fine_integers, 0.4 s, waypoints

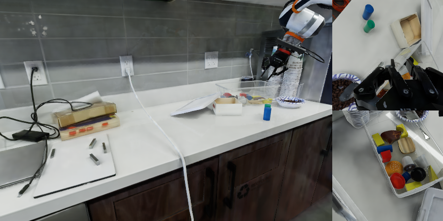R 658 -287 178, 21 49 -85, 78 44 45, 34. Camera 43 627 329, 85 -42 -32, -45 -89 -4
65786,-28674,17840,-13959,-26268,-8573,3401

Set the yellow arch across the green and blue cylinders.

72044,-34620,17678,-9690,-30786,-2674,3281
